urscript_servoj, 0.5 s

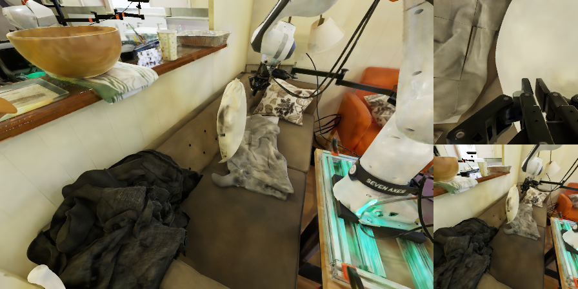R joints -29 28 -21 -111 39 143 -17, 460 -478 417, 29 1 -96, 82 51 25, 12. Camera 310 481 802, 28 -73 -63, -93 -37 2
servoj([-0.5072, 0.4851, -0.3663, -1.9354, 0.6766, 2.4958, -0.2899])
rq_move(221)

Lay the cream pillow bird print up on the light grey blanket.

servoj([-0.6618, 0.4446, -0.2777, -2.1476, 0.9558, 2.6534, -0.6178])
rq_move(255)
